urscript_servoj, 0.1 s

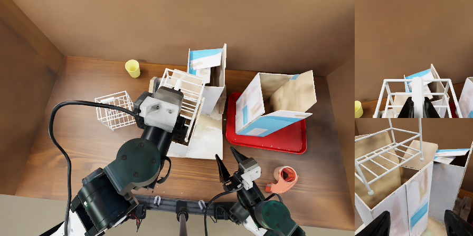R joints 40 31 53 -32 16 2, 204 -133 389, 89 42 -18, 43 -90 0, 50. L joints -49 86 123 -46 -32 -2, 309 16 579, 94 -32 -12, -32 -95 0, 10. Camera 140 9 924, 32 0 -95, 0 -100 0
servoj([0.7068, 0.5456, 0.9189, -0.5545, 0.2863, 0.0357]) # right
rq_move(121) # right
servoj([-0.8621, 1.5070, 2.1551, -0.7945, -0.5547, -0.0385]) # left
rq_move(228) # left

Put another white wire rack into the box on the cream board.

rq_move(120) # right
servoj([-0.8567, 1.4856, 2.1336, -0.7540, -0.5694, -0.0117]) # left
rq_move(255) # left
